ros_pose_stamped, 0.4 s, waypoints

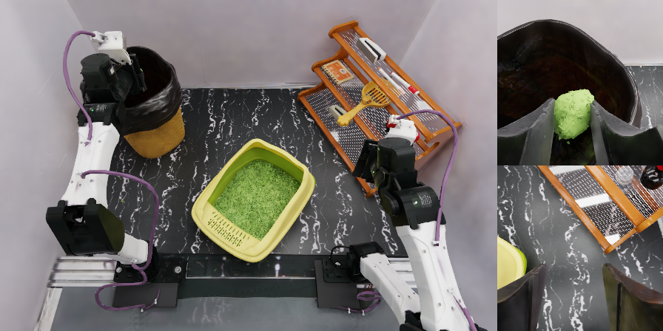R 221 -310 273, 83 -18 -53, -22 -98 0, 55. L 459 329 361, 98 0 -22, 0 -100 2, 34. Camera -185 3 956, 50 1 -86, 1 -100 -1
right_pose: {position: {x: 0.2214, y: -0.3102, z: 0.2731}, orientation: {x: 0.868, y: -0.098, z: 0.484, w: 0.052}}
right_gripper: {position: 0.0554}
left_pose: {position: {x: 0.4587, y: 0.3286, z: 0.3606}, orientation: {x: 0.782, y: 0.007, z: 0.624, w: 0.007}}
left_gripper: {position: 0.0339}

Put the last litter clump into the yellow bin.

right_pose: {position: {x: 0.2214, y: -0.3100, z: 0.2730}, orientation: {x: 0.868, y: -0.098, z: 0.484, w: 0.052}}
right_gripper: {position: 0.0556}
left_pose: {position: {x: 0.4831, y: 0.3701, z: 0.3650}, orientation: {x: 0.769, y: -0.026, z: 0.638, w: 0.019}}
left_gripper: {position: 0.0272}
